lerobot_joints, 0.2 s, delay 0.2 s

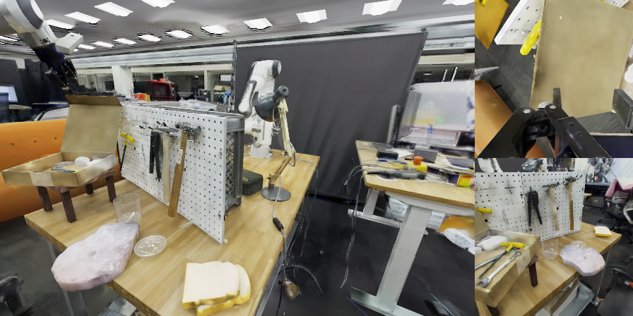R joints 33 23 16 -85 -24 133 -70, 569 547 472, 46 20 -86, -67 -55 -49, 56. Camera 147 -439 464, 84 45 -30, 48 -88 3
{"j1.pos": 33.2, "j2.pos": 22.8, "j3.pos": 16.1, "j4.pos": -85.0, "j5.pos": -23.6, "j6.pos": 133.3, "j7.pos": -70.3, "grip.pos": 64}

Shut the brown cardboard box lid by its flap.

{"j1.pos": 38.4, "j2.pos": 29.4, "j3.pos": 10.9, "j4.pos": -75.2, "j5.pos": -30.9, "j6.pos": 136.2, "j7.pos": -56.5, "grip.pos": 63}
